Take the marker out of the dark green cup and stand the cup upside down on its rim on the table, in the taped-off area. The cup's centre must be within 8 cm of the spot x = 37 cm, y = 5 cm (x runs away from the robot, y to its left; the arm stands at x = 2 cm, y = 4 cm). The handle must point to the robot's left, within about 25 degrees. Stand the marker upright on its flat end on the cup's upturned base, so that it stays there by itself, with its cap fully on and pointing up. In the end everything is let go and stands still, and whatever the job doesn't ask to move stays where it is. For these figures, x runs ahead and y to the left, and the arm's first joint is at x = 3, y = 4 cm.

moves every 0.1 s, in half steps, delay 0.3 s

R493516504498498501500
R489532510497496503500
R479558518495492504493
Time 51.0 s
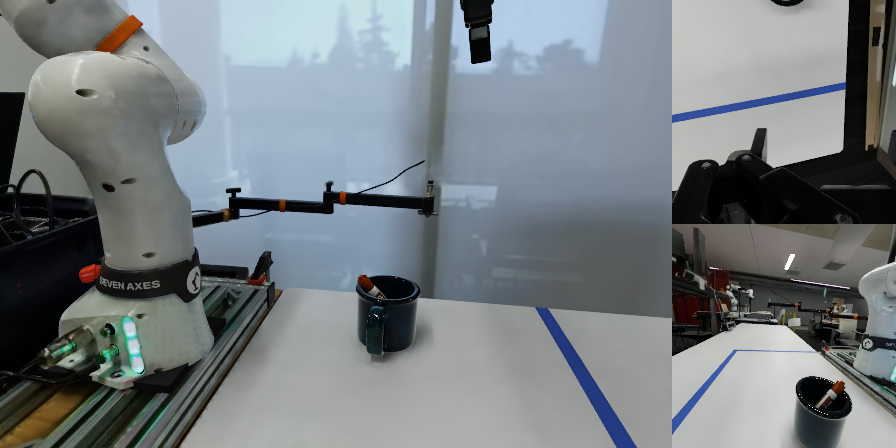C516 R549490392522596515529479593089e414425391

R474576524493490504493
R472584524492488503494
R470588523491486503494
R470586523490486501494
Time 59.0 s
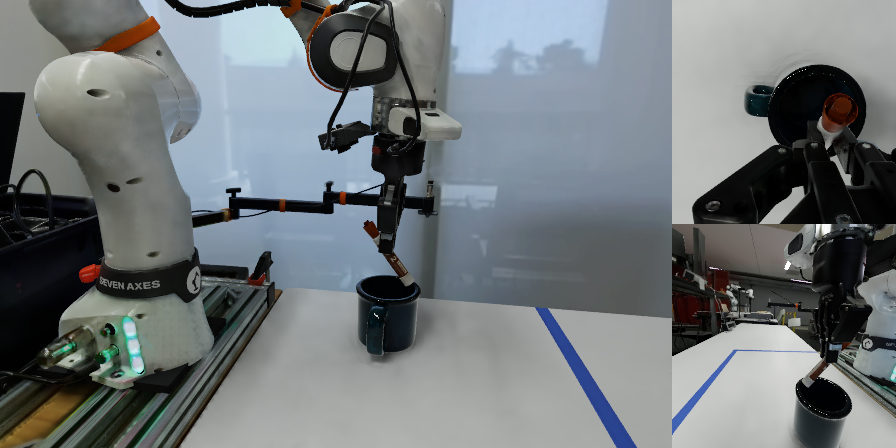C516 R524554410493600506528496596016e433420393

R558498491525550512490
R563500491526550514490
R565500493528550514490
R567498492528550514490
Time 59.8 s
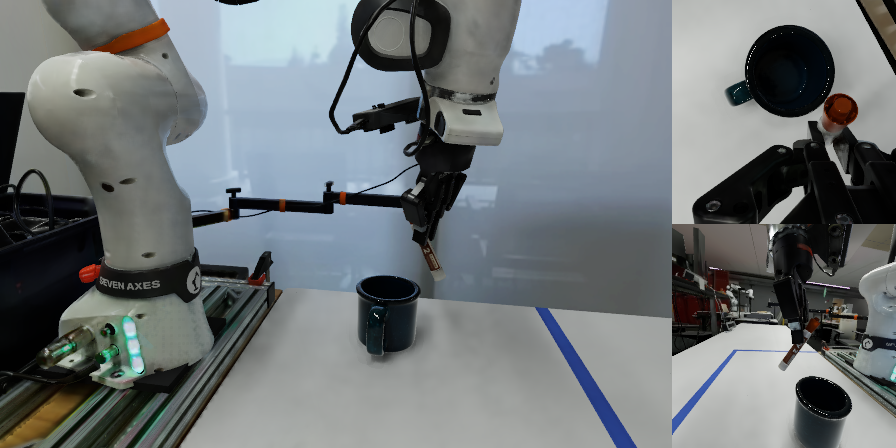C516 R538549403492595529571485569016e444419390

R568494489525550512490
R568494487525550511490
R569494487525550511490
R569494487525552511490
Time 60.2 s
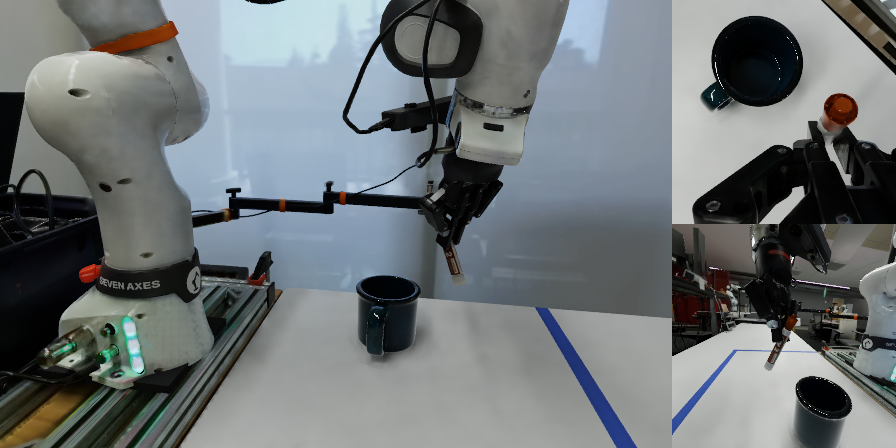C516 R546550400494591540587484547016e453420387

R567506486525552511490
R563518487525552511490
R559540488525550511490
R557558487523550511490
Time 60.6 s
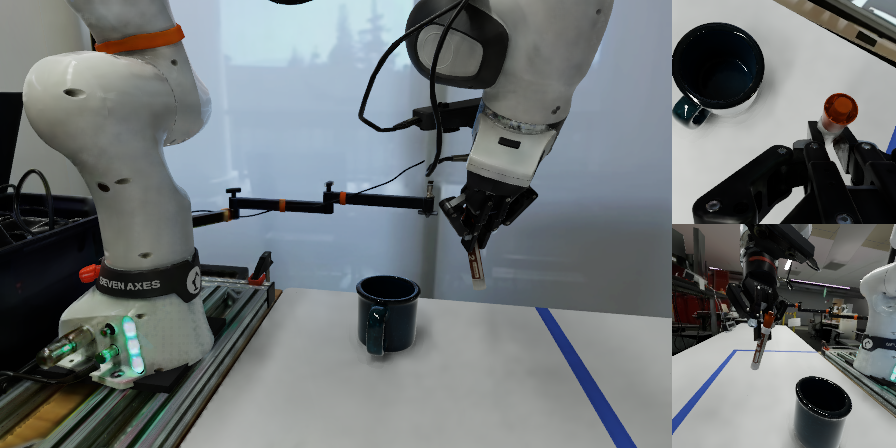C516 R554550397500587550596487523016e460421384

R556574485521552512490
R557580481518550511490
R547562482513540506490
R541556484508532504490
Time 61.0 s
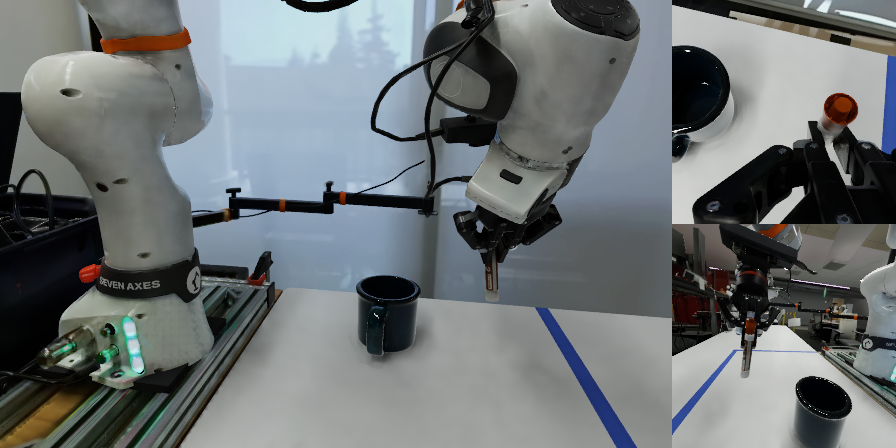C516 R561555396507580559600492498016e468423382

R537548485505526502490
R533542486503522501490
R531538485502520499490
R526532485499518498490
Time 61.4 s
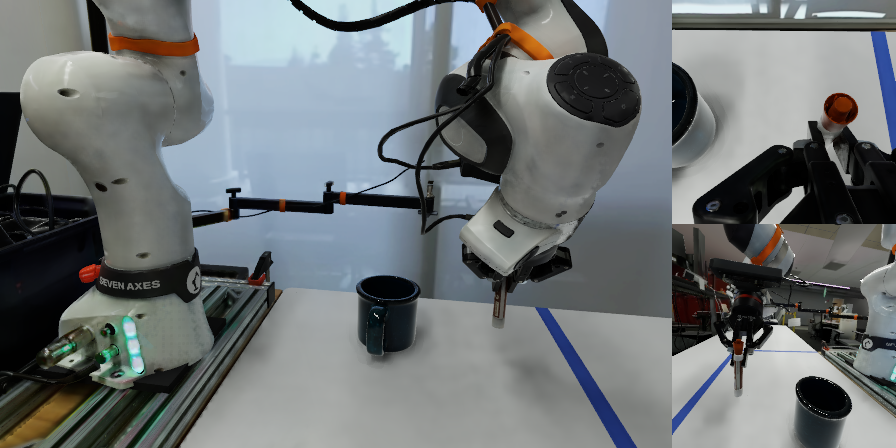C516 R565565395514576564598500480016e478427378

R523528486499514496490
R519524487496510495490
R517524488496508495490
R515524488496506493490
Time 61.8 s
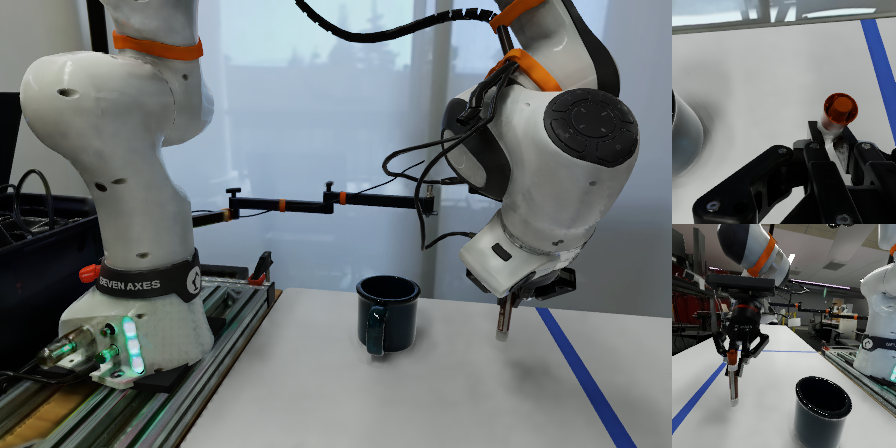C516 R567570394516574565596503472016e483430377

R515524488496506493490
R515520488496506493490
R513514489496504493490
R513510489496504493490
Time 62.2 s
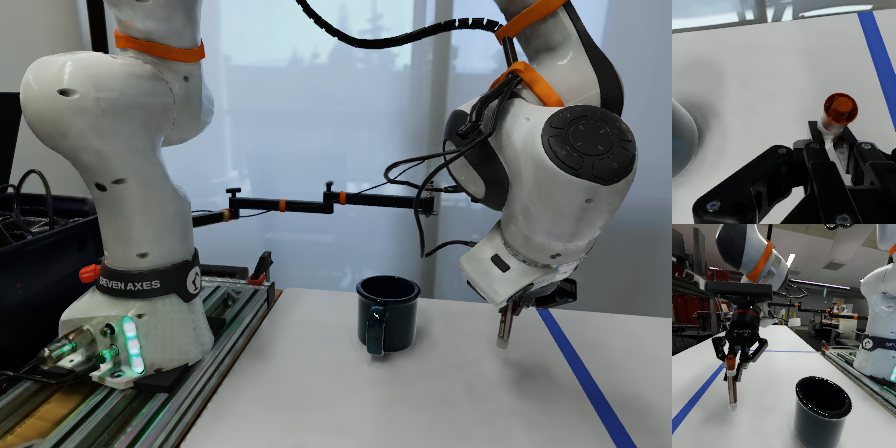C516 R568573394517574565595504470016e485432376

R513506489495504491490
R513504489495504491490
R511504490495504491490
R508504493496502495490
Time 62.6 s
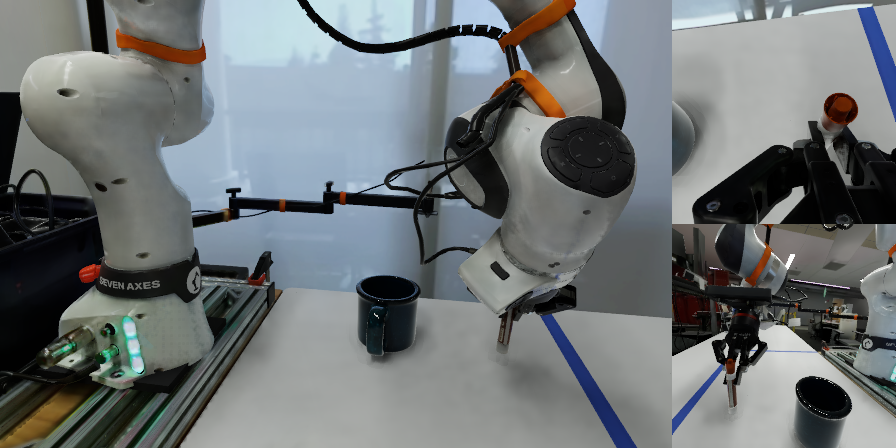C516 R568574394517574565595505469016e487433376

R503504497
hold
hold
hold
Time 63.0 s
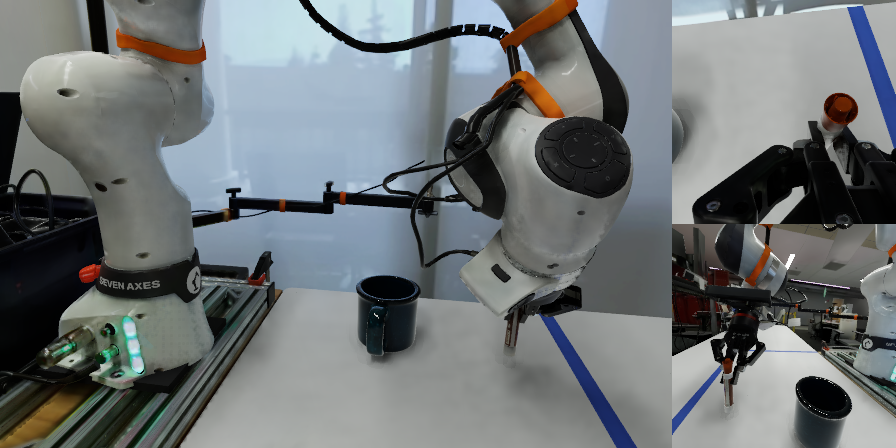C516 R570574393520574564595502468016e487433376

hold
hold
hold
hold
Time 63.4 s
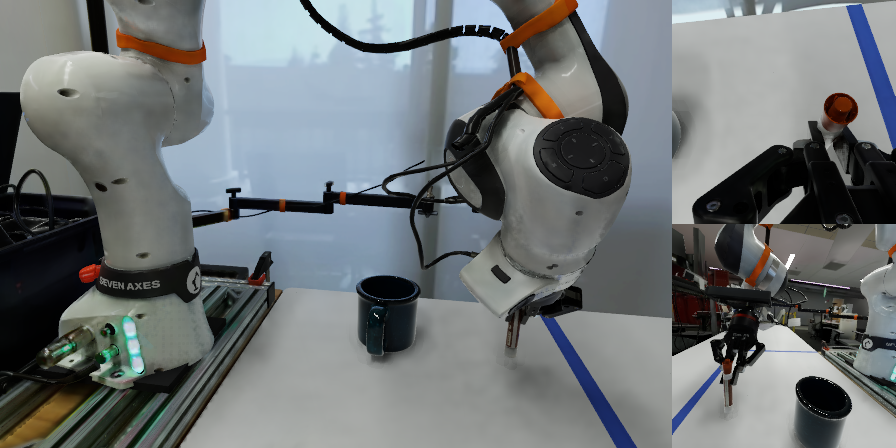C516 R570575393521574564595501468016e487433376

hold
hold
hold
hold
hold
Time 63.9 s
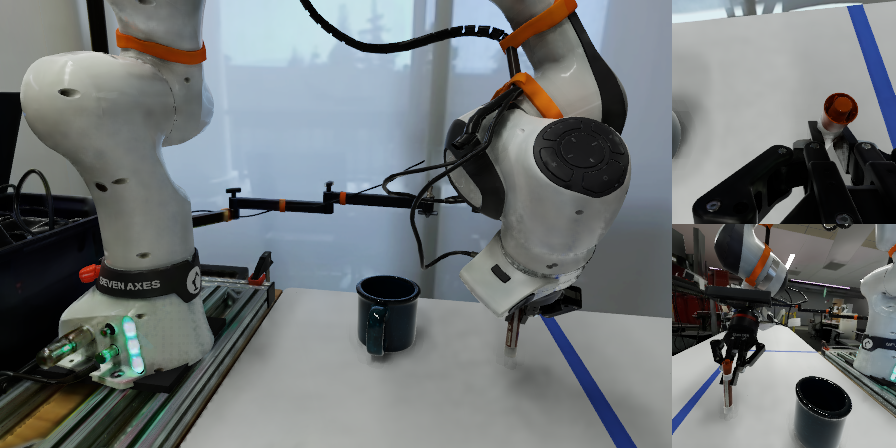C516 R570575393521574564595501468016e487433376

hold
R498502501
R498506501
R498514501
R500522500
R500526500
R504526499
R506520498
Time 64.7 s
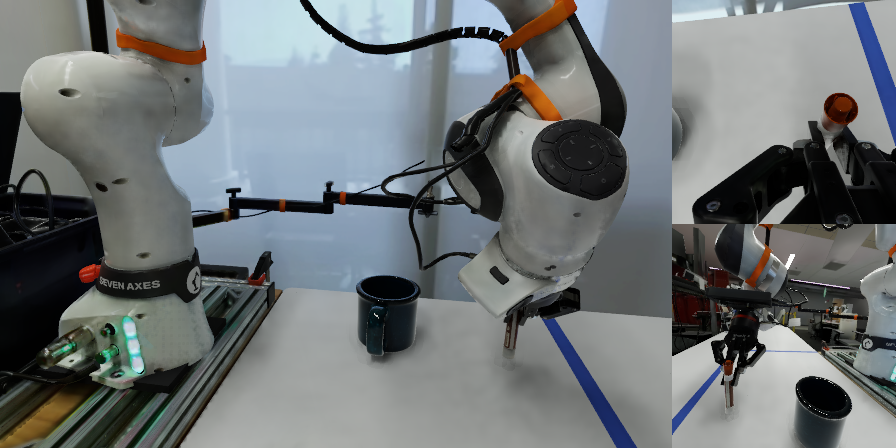C516 R569576393520574564595502468016e488433376

R508516499
R512508498
R512504498
R512504498
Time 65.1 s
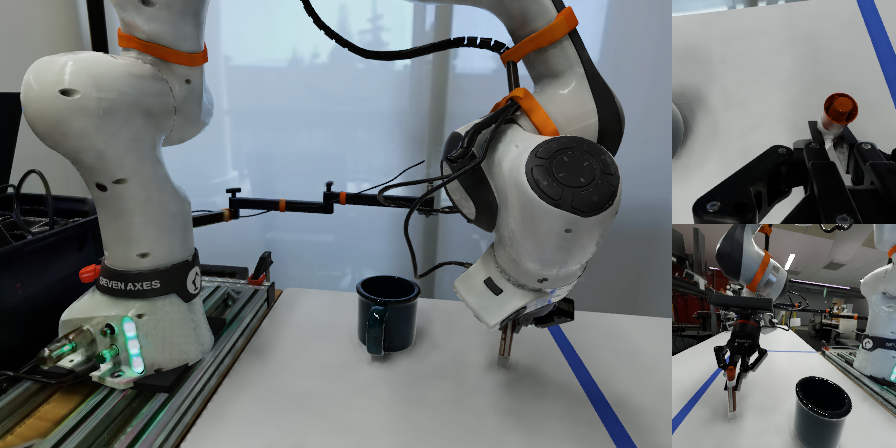C516 R568579393520574564595503468016e489434376

R512504498
R512504498499500496530
R512504498499500496530
R508504499499500498530
R505504502500500500521
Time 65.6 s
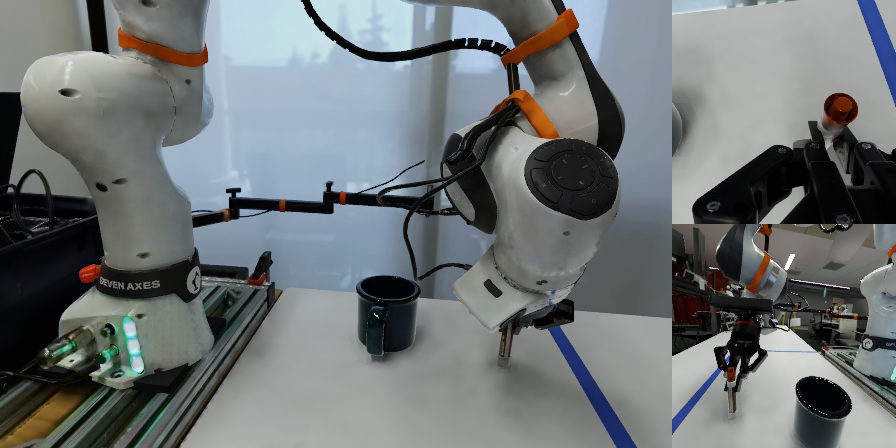C516 R568579393520574564595502468016e490434376

R503502503500500500512
hold
hold
hold
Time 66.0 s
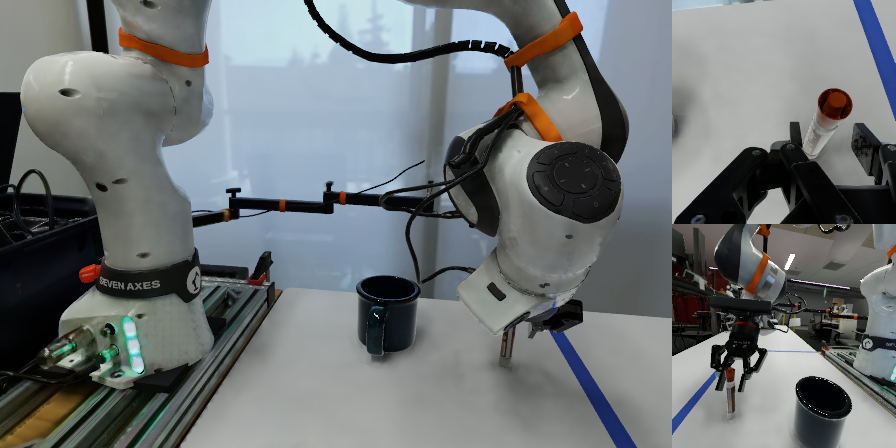C516 R569580392521575563595501468045e490435376

hold
hold
R497496499
R497496499
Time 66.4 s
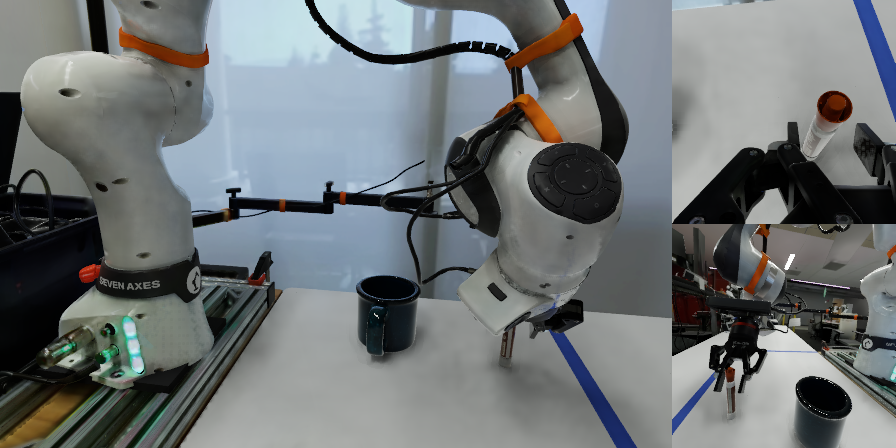C516 R570580393521575563595501468046e490435376

R497496499
R494486489
R491474480
R481452462
R467430446
R436430454
R406436471
R397450489506500504500
R386464505506498504500
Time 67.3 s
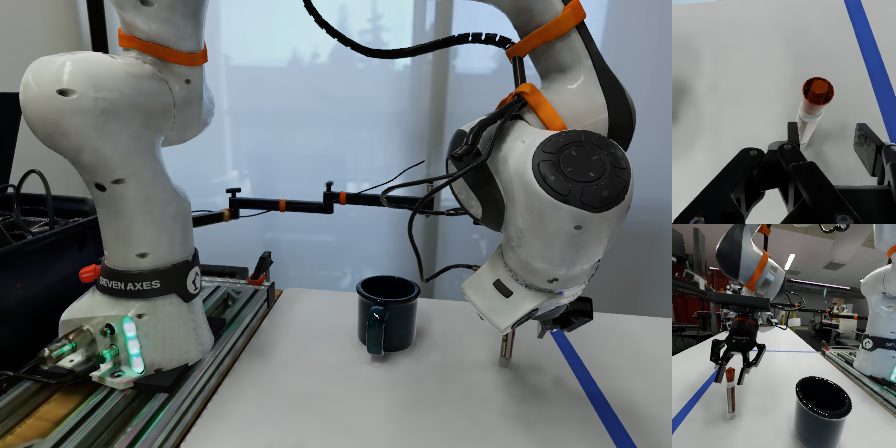C516 R570577387523575562594498467046e488433375

R379472512505498502500
R376476515505496502500
R399478513
R401476513
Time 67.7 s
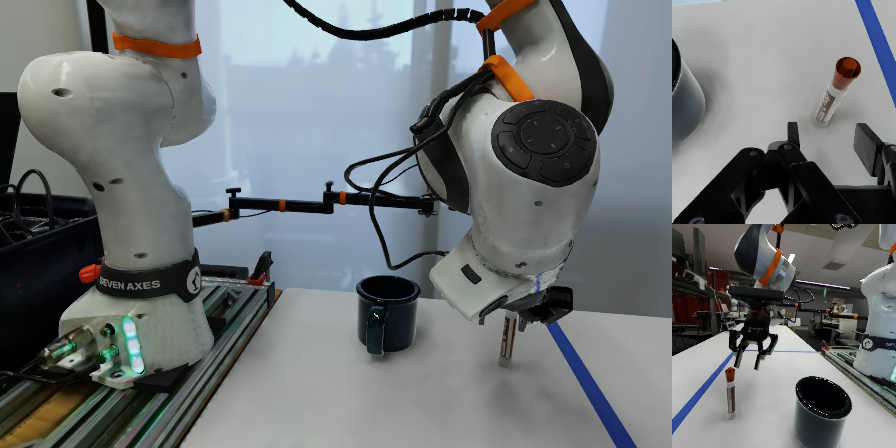C516 R559572384523575562594499465046e479428375

R399476513506500498500
R390476512
R408476510
R411476511505502496505
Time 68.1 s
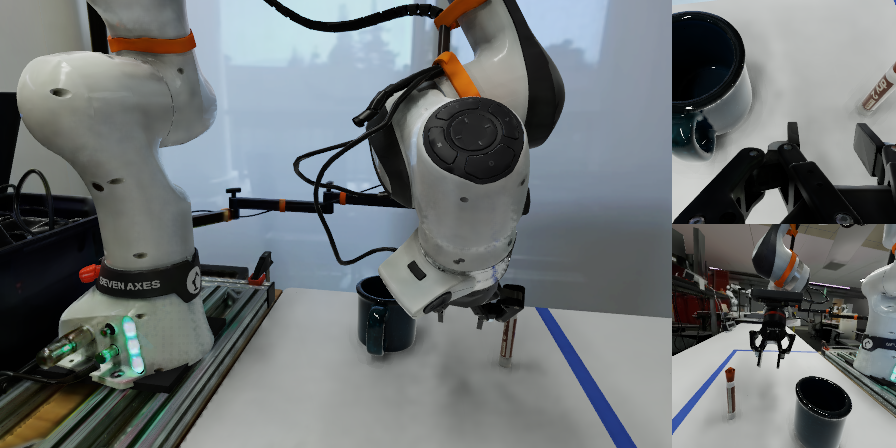C516 R546572385522575562594501466046e472425377

R418474513505502496505
R422476514505500496500
R431478513505500496500
R438478511505500496500
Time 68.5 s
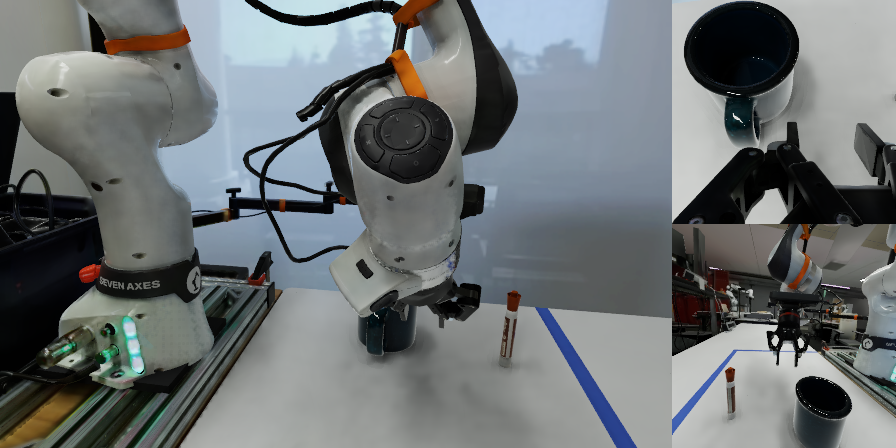C516 R534572386522575562594502465049e464422378

R453480510
R458480508
R465482508
R465482508
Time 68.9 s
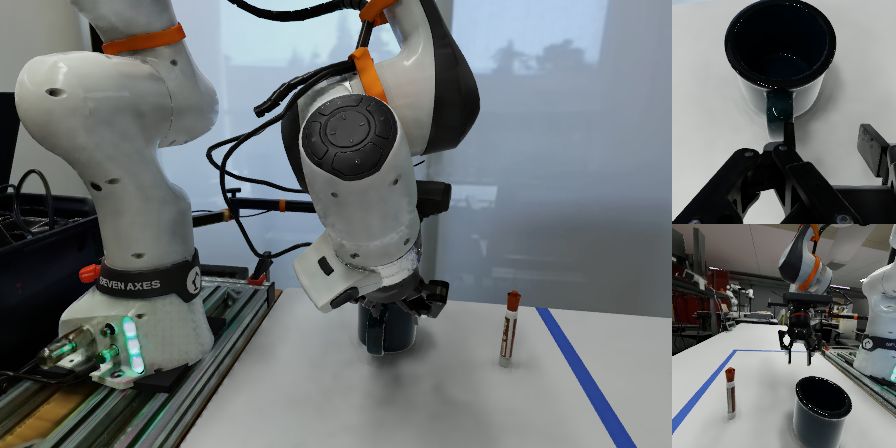C516 R525571387522575562594501465052e458421380

R465484508
R464484506
R466484505
R470484506
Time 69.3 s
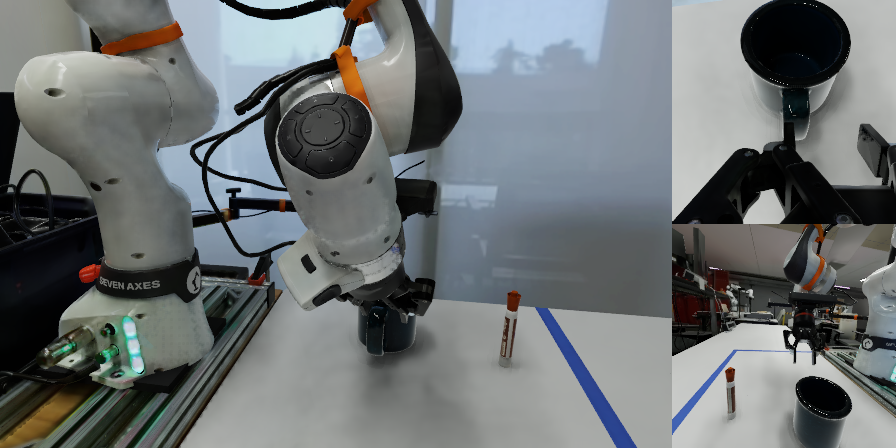C516 R522571387523575562593501464052e455420381

R477484506
R480484505
R485484505
R485486505
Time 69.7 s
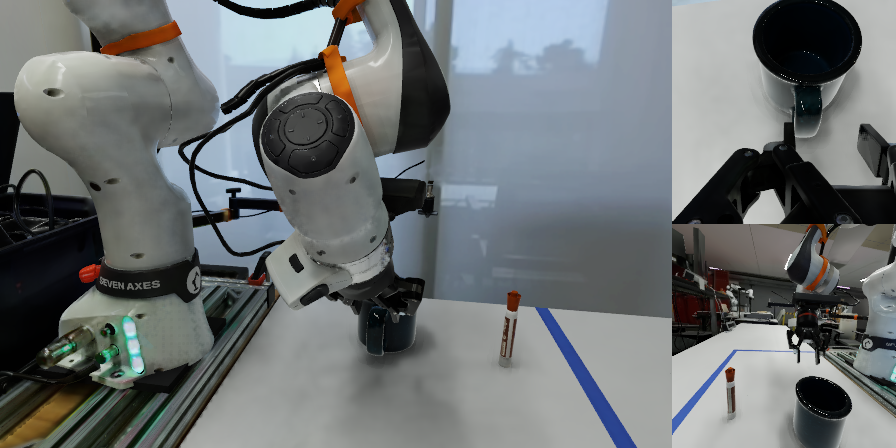C516 R519571387523575562593501464052e453420381

R489486506
R493488504
R497492503
R499496503
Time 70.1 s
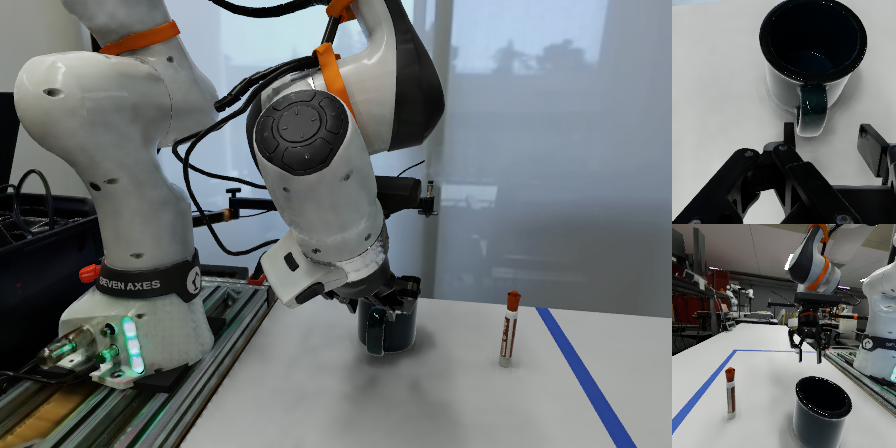C516 R517570388523574563594501465052e451420382

hold
hold
hold
hold
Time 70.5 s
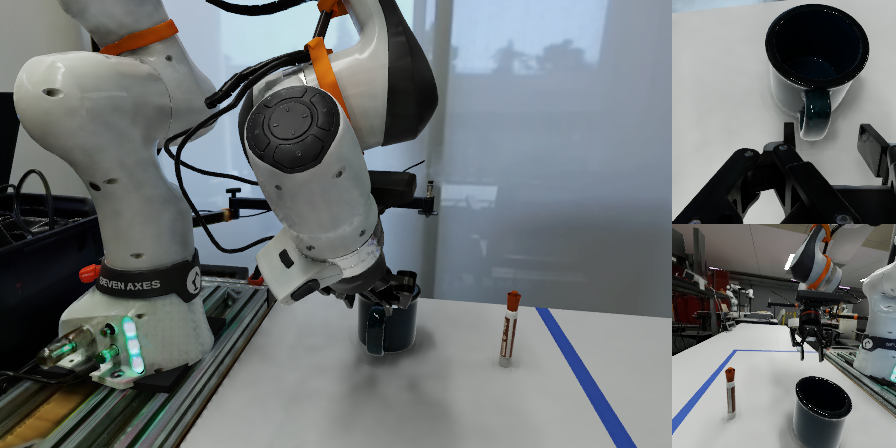C516 R517568388523573564594500465052e449419382

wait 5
R503514503
R505526509
R511550520
R517574530
R522590533
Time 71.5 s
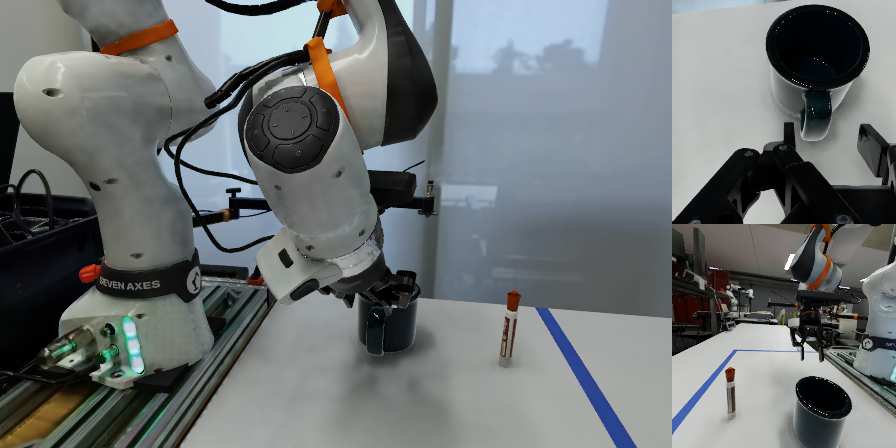C516 R516569388523573564594501465052e450419382

R521600531494496502500
R519594525494496502500
R518586521494496500500
R515570514494496500495
